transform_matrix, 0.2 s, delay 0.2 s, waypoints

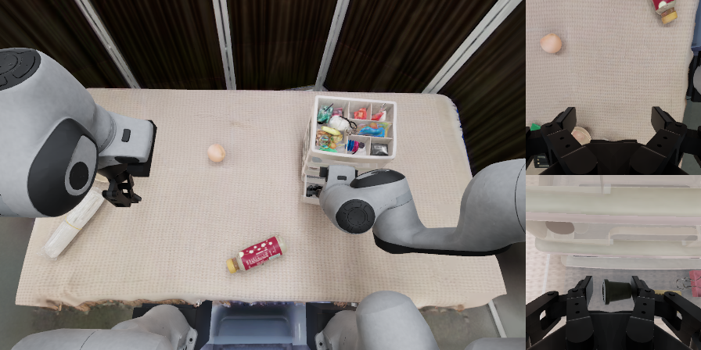R 406 -200 36, 46 -3 -89, -7 -100 0, 44. L 332 246 309, 1 0 -100, -100 -1 -1, 85. Camera 131 -19 860, 36 1 -93, 2 -100 -1
right matrix: 0.885 -0.066 0.461 0.406 -0.060 -0.998 -0.027 -0.200 0.461 -0.004 -0.887 0.036; gripper: 0.044
left matrix: 0.009 -1.000 0.015 0.332 -1.000 -0.010 -0.001 0.246 0.001 -0.015 -1.000 0.309; gripper: 0.085

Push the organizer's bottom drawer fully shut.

right matrix: 0.882 -0.071 0.465 0.359 -0.060 -0.997 -0.039 -0.200 0.466 0.006 -0.885 0.090
